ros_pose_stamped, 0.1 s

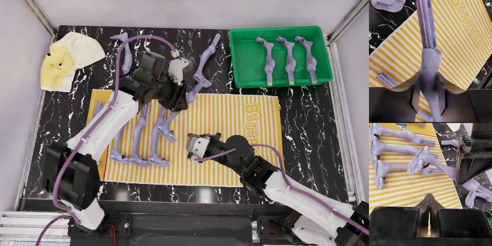R 267 17 148, 47 83 -31, 84 -31 43, 0. L 382 44 131, 24 -69 -69, -66 -63 40, 27. Camera 63 40 911, 31 0 -95, 1 -100 1
right_pose: {position: {x: 0.2673, y: 0.0170, z: 0.1477}, orientation: {x: -0.583, y: -0.560, z: -0.564, w: 0.171}}
right_gripper: {position: 0.0000}
left_pose: {position: {x: 0.3816, y: 0.0439, z: 0.1315}, orientation: {x: 0.871, y: -0.293, z: 0.240, w: 0.313}}
left_gripper: {position: 0.0270}

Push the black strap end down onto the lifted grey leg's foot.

right_pose: {position: {x: 0.2776, y: 0.0227, z: 0.1614}, orientation: {x: -0.596, y: -0.501, z: -0.604, w: 0.170}}
left_gripper: {position: 0.0000}
